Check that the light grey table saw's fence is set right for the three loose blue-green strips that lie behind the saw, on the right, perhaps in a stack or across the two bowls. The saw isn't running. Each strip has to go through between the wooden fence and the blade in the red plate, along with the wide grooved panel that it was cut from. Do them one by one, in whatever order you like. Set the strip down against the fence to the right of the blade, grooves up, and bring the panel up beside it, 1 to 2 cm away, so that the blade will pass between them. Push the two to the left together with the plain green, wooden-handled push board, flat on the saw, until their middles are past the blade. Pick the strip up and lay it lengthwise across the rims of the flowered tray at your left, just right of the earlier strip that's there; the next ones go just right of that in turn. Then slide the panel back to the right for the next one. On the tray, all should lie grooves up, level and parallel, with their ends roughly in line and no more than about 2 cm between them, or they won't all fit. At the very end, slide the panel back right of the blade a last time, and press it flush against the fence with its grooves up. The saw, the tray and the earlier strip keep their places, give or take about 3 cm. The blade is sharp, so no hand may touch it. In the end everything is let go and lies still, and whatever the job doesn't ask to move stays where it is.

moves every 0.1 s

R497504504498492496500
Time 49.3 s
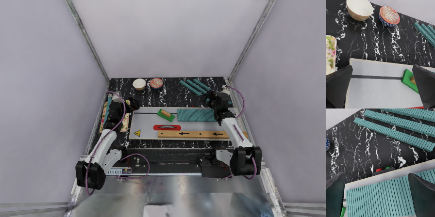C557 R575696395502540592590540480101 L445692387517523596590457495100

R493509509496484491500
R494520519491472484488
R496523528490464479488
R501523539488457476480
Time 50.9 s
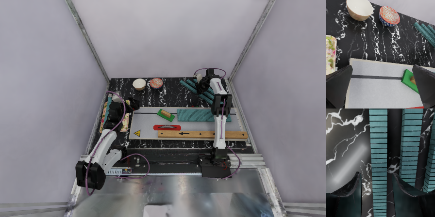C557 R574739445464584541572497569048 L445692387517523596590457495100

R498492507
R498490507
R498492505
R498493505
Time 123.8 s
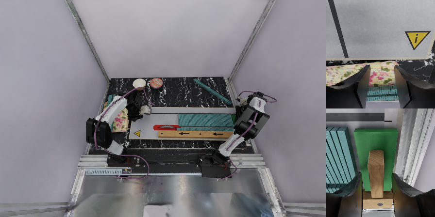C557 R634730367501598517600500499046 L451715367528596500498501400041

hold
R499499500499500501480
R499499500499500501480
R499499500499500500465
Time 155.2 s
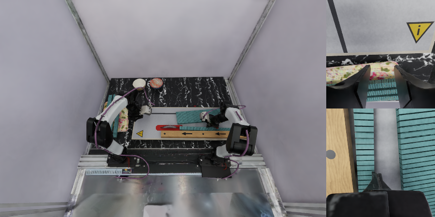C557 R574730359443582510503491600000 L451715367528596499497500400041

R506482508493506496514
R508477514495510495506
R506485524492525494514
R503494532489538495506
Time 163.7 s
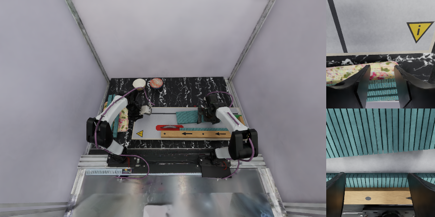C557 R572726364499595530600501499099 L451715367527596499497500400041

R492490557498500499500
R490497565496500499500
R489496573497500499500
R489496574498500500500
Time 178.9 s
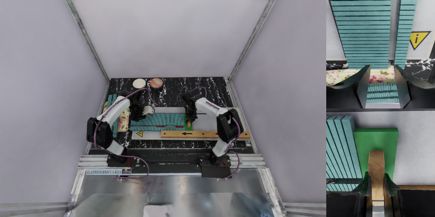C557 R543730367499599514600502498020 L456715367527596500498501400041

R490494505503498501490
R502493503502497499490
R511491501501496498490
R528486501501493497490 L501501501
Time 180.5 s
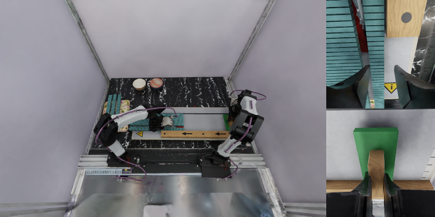C557 R620726366498599514600502498020 L484726352526597497496498400041

R576502508504495497490 L510500503502499498500
R552505505503496498490 L508499505502498498500
R534505504502498498490 L508499506502498498500
R516501505502498498490 L507499506502499498500
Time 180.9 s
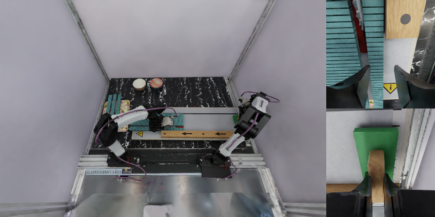C557 R635729365498599515600502496020 L484726352526597497497498400041

R509497508503498498490 L507499506502499498500
R507496509503497498490 L507499506
R507496509503498498490 L506499505
R507496509503498498490 L505498503
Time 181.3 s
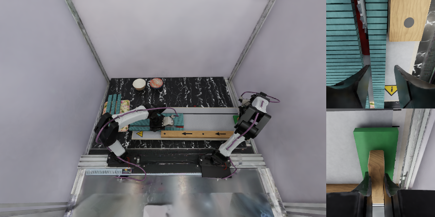C557 R636729365498599515600502497020 L485727353526596499498499400041

R507496509502498498490 L504497502
R506497508502498498490 L503497501
R504498506 L501498501
R501500502
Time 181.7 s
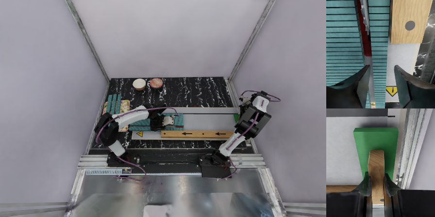C557 R637728367499599516600501498020 L486726353527596499498500400041

hold
hold
R500504500501500499490 L501506502501502500500
R500509498 L502513504501503499500
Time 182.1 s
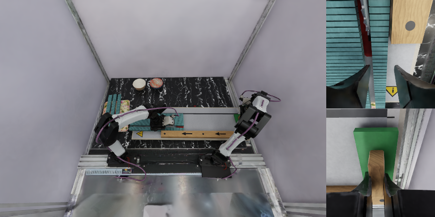C557 R638728368500599517600500499020 L487726354528596500498500400041

R499509497 L501519504
R496508495 L499525502
R495506493498500502514 L495526498499501502500
R495505493498500502506 L495523496
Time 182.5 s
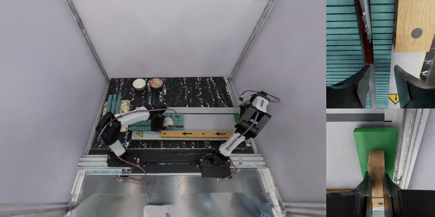C557 R638729368501598518600499499020 L487731355528596500497501400041

R494503492498500502527 L495515496
R493500491497501502518 L494508497
R491494489496501503516 L494505497
R488488487495501504500 L494505497
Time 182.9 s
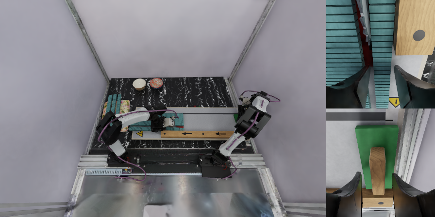C557 R638729368500598517600500499047 L487733354529596501497501400041

R489474489495501504500 L494505497498501502494
R493460493497501503500 L494505497498501502494
R499460500500501500500 L494505497498501502492
R501470502501501499500 L495505497
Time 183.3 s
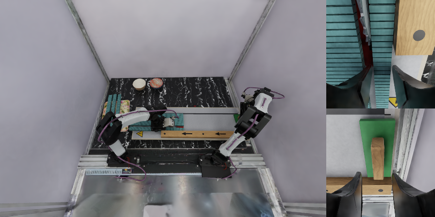C557 R638721368500599517600500499047 L487733354529596501497501400035

R497485498 L495505496499501502478
R496491496 L495505496498501502480
R496494496 L496504496499501501485
R496495496 L495504497499500501487
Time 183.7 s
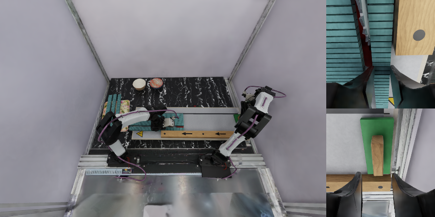C557 R638718368500599517600500499047 L487733354528596501497501400027

R496495497 L496504496499500501487
R497495497 L496504496499501501487
R497496498 L495501496
R498496499 L494497496
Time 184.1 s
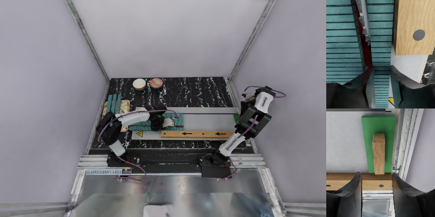C557 R638718368499599516600501499047 L487733354529596501497502400027

R499496499 L490491493497501503490
R500497499 L486485491496501504490
R501497500 L485470491496501504490
R501498501 L484455492497501503490
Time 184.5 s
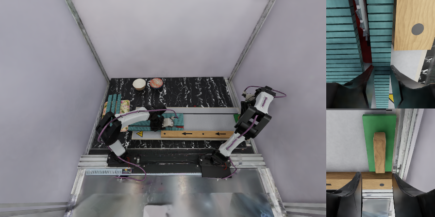C557 R638717367499599516600501499047 L485731354526597499497500400026

L483450494
L482451496499501499490
L468463500500496498490
L458474505500491497490
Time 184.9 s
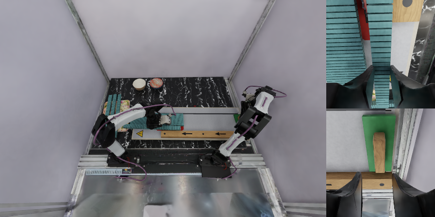C557 R638717367499599516600501499047 L478721354524597498499499400026

L447480518502479496490
L441487526503469496490
L446492532502463497490
L454496536502460497490
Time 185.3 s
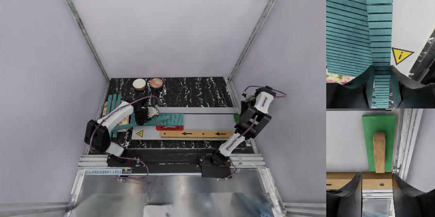C557 R638717367499599516600501499047 L462719360525597506523500403026

L463496538503459497490
L467497540504457497490
L468498542504457498490
L468497544505456498490
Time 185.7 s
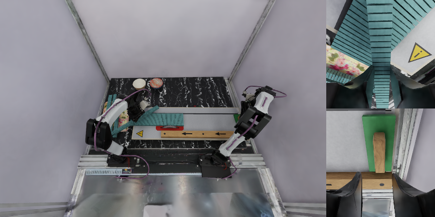C557 R638717367499599516600501499047 L448721369520597514563498422026

L468495546506456498490
L467492548507455498490
L467491549508455499490
L465491549508454499490
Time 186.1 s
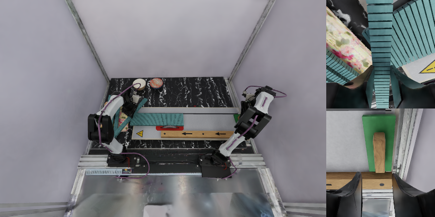C557 R638717367499599516600501499047 L438723378512597519588498453026

L465492549508455499490
L464492550509456499490
L462499548509460500490
L461506545509465500490
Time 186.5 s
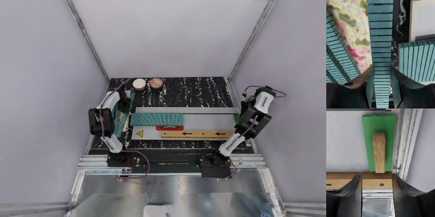C557 R638717367499599517600501499047 L427726388503597523599499490026

L463515536508477500490
L465521530508488501490
L473516521507493501490
L480512512505496501490
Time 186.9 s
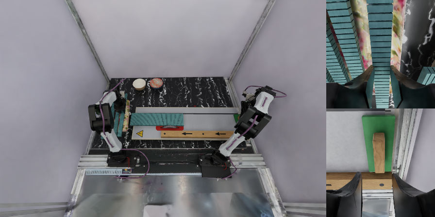C557 R638717368500599517600501499047 L418734392500597524600499505026

L488504508504497502490
L492498510505498502490
L494495511505499502490
L494495511505499501490
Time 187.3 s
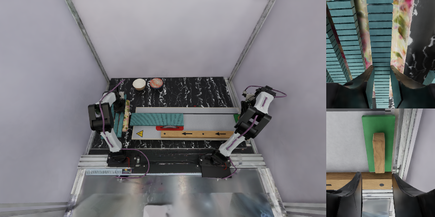C557 R638717368500599517600501499047 L417736392500597524600499505026

L495495510504499501490
L495495509504498501490
L495495509504498501490
L496495508503498501490
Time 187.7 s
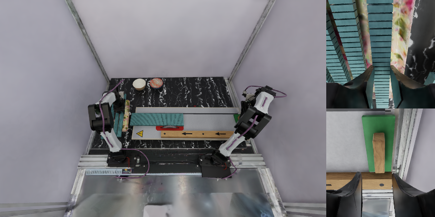C557 R638717368500599517600501499047 L416736393499597525600499505026

L497495506503499501490
L499496505
L499496504
L499496503
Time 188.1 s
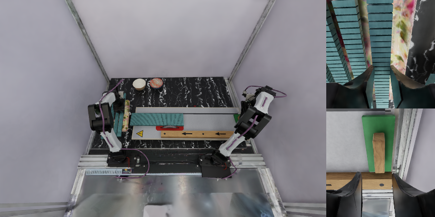C557 R638717368500599517600501499047 L416735394499596526600500506026

L500496502
L500497502
L500497501
hold
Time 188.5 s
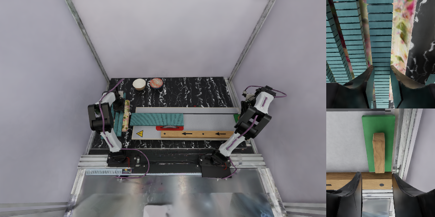C557 R638717368500599517600501499047 L415735394498596527600500506026

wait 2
L500507501501499500490
L499514503502498500490
L499520501501499500490
L500527496
L501523491496499499490
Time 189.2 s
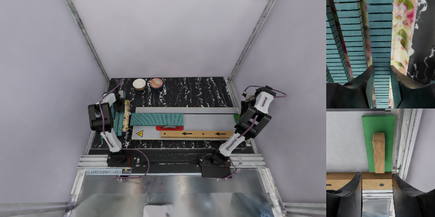C557 R638717368500599517600501499047 L415736397498595531600500506026

L501517490495499499490
L501512491496499499490
L501511492496500499490
L501507491496500499514
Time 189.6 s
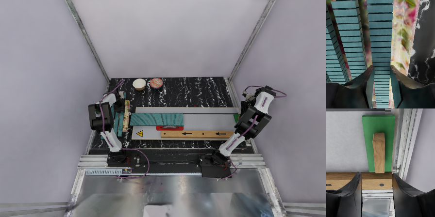C557 R638717368500599517600501499047 L415738396498595530600500506027

L501503491496500499508
L501497488495500499506
L502491484494500499500
L503481483494501499500
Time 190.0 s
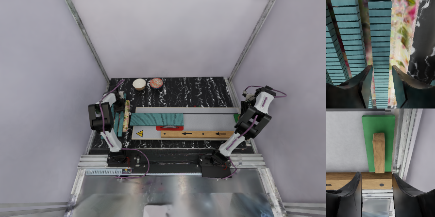C557 R638717368500599517600501499047 L415737395498596529600500506034

L503473483495502499500
L506473482500504499488
L508477481505506500488
L514488467506506500477
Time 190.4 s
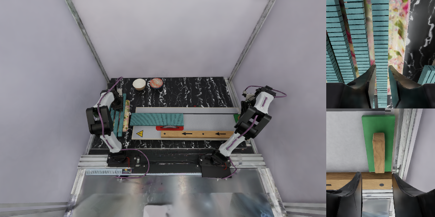C557 R638717368500599517600501499047 L416727393497594533600501506020

L519499454505505500485
L531512458502504499483
L540518469501503499495
L539522482498504499500
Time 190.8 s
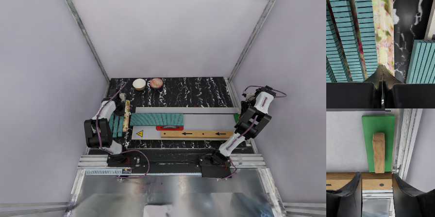C557 R638717368500599517600501499047 L424727382499593538600501500000

L532525485495504499500
L517519489495502499500
L508515492496500500500
L503514492496500500500
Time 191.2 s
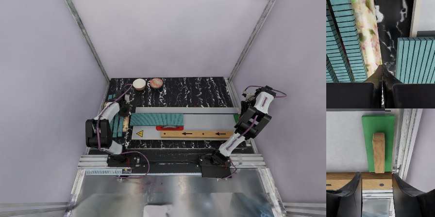C557 R638717368500599517600501499047 L430729381501593537600500498000

L503514492496500500500
L503514491495500500500
L503514491495500500500
L503513491495500500500
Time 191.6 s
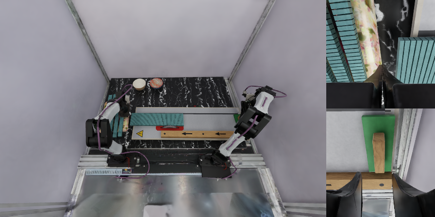C557 R638717368500599517600501499047 L430730380501593536600500498000

L502509494497501500500
L501504497
hold
hold
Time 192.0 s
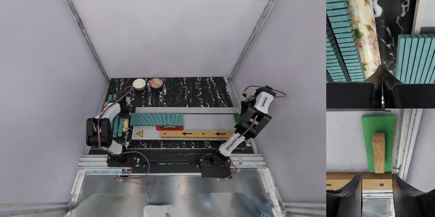C557 R638717368500599517600501499047 L430732379501594534600500498000

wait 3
L506499501500498500500
L511499501500496500500
L523499501500494500500
L531499501500493500500
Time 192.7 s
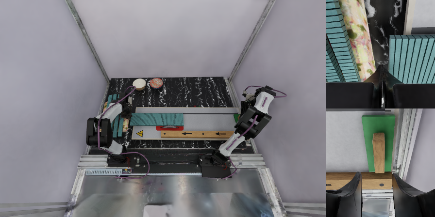C557 R638717368500599517600501499047 L435732378500594534600500499000

L540499501499493500500
L546499501500494500500
L550497501500494499500
L551496500500494499500
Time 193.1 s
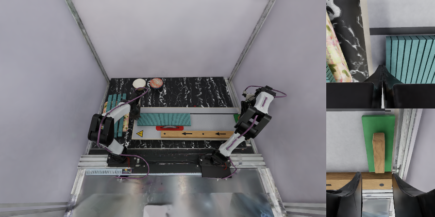C557 R638717368500599517600501499047 L448734378500594533600501498000

L550496500500494500500
L549496500500494500500
L548497499499494501500
L548497499499494501500
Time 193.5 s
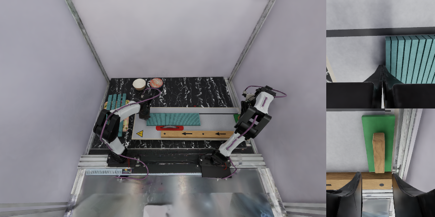C557 R638717368500599517600501499047 L467734378501594533600500497000

L547497499499494501500
L547497498499495501500
L547498497499495501500
L546498497499495502500
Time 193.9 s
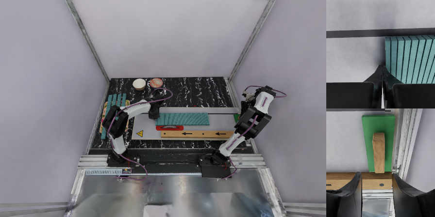C557 R638717368500599517600501499047 L484734377501594533600500497000

L546499497499495503500
L545499497499495503500
L544500496499496503500
L544500495498496503500
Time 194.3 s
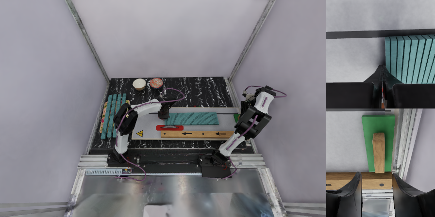C557 R638717368500599517600501499047 L500734377501594533600500497000

L543500495498496504500
L543501495498496504500
R499500500501501499500 L542501495498497504500
R499501500 L542501494499497504500
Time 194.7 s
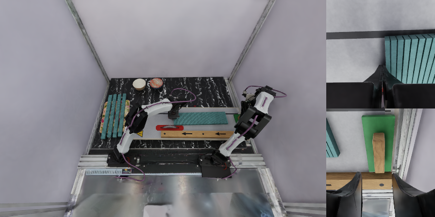C557 R638717368500599517600501499047 L515734377501594533600500497000

R494501504501503499500 L535501496499498503500
R489501506501505498500 L527501498499498502500
R472502515501507499511 L509499499499499502500
R456503525501506499511 L497496502500500502500
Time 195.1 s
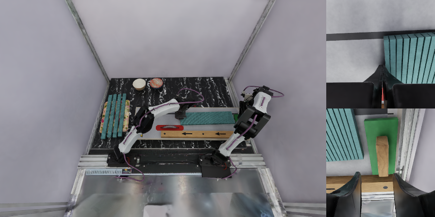C557 R634719370501599516600500495053 L528734377502594534600499496000

R438506534501506500519 L487491502
R429510539500506500511 L482486503499501502500
R425510541500506500519 L466474505499502502514
R425507542501507500511 L449462507500504501509
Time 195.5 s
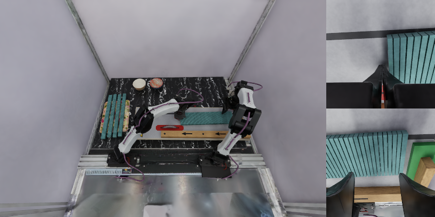C557 R615721380500599515600500497071 L527734377502594533600500495001

R426509538499506500519 L427451510500503501528
R426512535497506501511 L415443512501503499518
R434510534497505500516 L416446509502502498531
R441507533499503499509 L419455504500502500517
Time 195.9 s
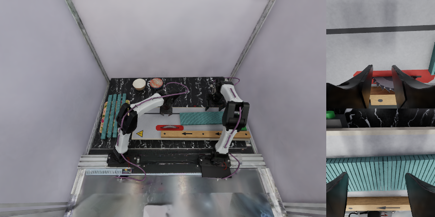C557 R590725390499599512600501498091 L503722379500595533600501496033

R458501525500502499509 L443469503501500500517
R473497518502500500500 L463479504501499500506
R488496509 L480490500499500500505
R496496505 L487494497
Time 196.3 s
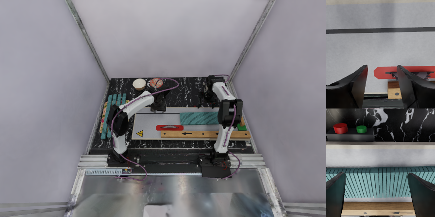C557 R578726396499599513600501500099 L490714381501594535600500498050

R499497503 L490494496
R500497503 L491493497
R500497503 L491493497
R500497503 L491493497
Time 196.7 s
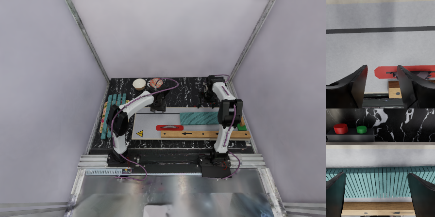C557 R578726396499599513600501500099 L489714381501594534600500497050

R500497503 L492494497
R500498502 L494495496
L497498497
R501501499 L499501498
